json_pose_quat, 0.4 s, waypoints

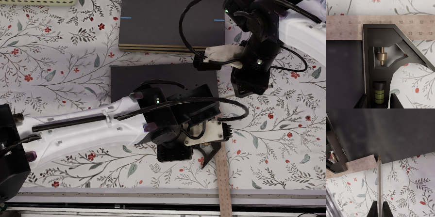R 282 -146 81, -26 16 -95, 92 -25 -29, 7. L 183 -27 30, 3 -22 -98, -100 -6 -2, 26. Camera -7 -1 875, 30 1 -95, 1 -100 -1
{"right": {"position": [0.282, -0.146, 0.081], "rotation": [0.146, -0.788, -0.596, 0.054], "gripper": 0.007}, "left": {"position": [0.183, -0.027, 0.030], "rotation": [0.067, 0.724, -0.681, 0.087], "gripper": 0.026}}

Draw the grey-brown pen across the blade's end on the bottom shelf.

{"right": {"position": [0.278, -0.142, 0.075], "rotation": [0.144, -0.787, -0.598, 0.048], "gripper": 0.000}, "left": {"position": [0.188, -0.023, 0.025], "rotation": [0.064, 0.722, -0.685, 0.077], "gripper": 0.000}}
